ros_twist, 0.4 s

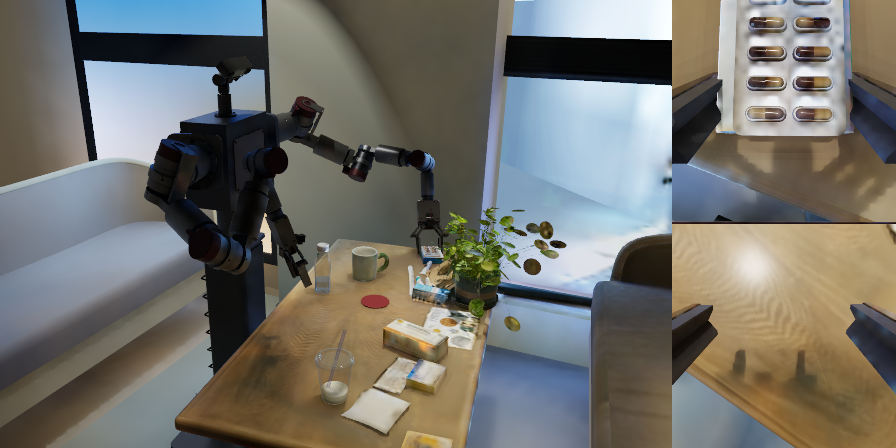R 355 -342 181, 32 10 -94, 67 -73 15, 82. L 568 376 11, 18 -45 -88, -93 -36 0, 69. Camera 936 -1680 880, -32 88 -34, 94 34 0

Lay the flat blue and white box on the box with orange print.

right_twist: {linear: {x: 0.065, y: 0.220, z: 0.027}, angular: {x: 0.21, y: -0.02, z: 0.28}}
right_gripper: {position: 0.082}
left_twist: {linear: {x: -0.007, y: -0.048, z: 0.082}, angular: {x: 0.00, y: 0.01, z: -0.21}}
left_gripper: {position: 0.062}
